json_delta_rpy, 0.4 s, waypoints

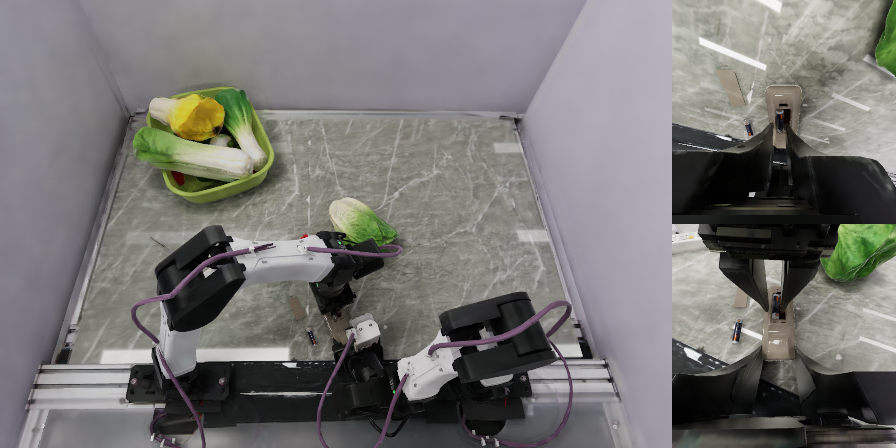R 92 -33 18, 87 37 -32, 39 -92 0, 49. L 155 0 40, 18 9 -98, 37 -93 -1, 21. Camera -191 19 969, 51 -3 -86, -1 -100 3

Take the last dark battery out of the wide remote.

{"right": {"rotation": {"roll": 0.0, "pitch": 0.1, "yaw": 0.0}, "grip": 0.44}, "left": {"position": {"x": 0.5, "y": -0.9, "z": -3.2}, "grip": 0.22}}
